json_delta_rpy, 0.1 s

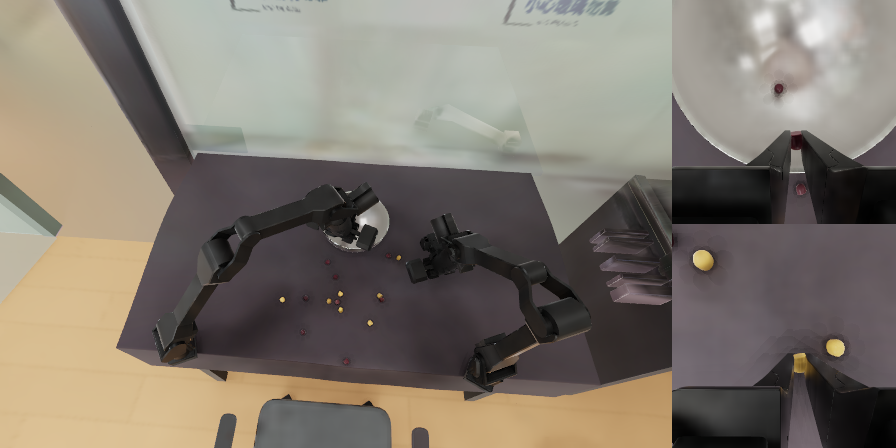R 275 -279 29, 24 8 -97, 35 -94 1, 7. L 322 -14 117, 32 -12 -94, -36 -93 0, 7. Camera -193 -19 936, 56 3 -83, 8 -100 1

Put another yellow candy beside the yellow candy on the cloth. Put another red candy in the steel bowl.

{"right": {"position": {"x": -0.7, "y": 2.0, "z": -2.9}, "rotation": {"roll": 0.0, "pitch": -0.1, "yaw": 0.4}}, "left": {"position": {"x": 9.2, "y": -3.4, "z": -20.5}, "rotation": {"roll": 0.1, "pitch": -0.1, "yaw": 0.6}}}
